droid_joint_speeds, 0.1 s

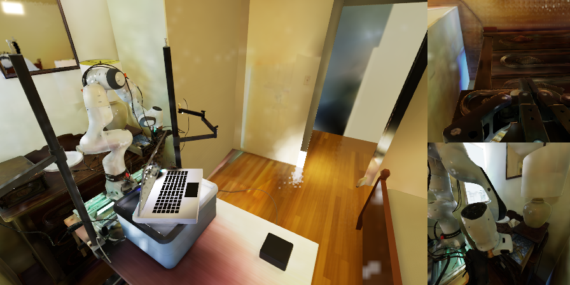R joints -29 7 -44 -149 42 152 -109, 139 -414 74, 24 0 -97, 1 100 1, 0. Camera -1014 479 856, 49 -73 -47, -83 -55 0

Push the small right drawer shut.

[-0.09, 0.15, 0.23, 0.10, 0.19, 0.02, -0.03, 1.00]
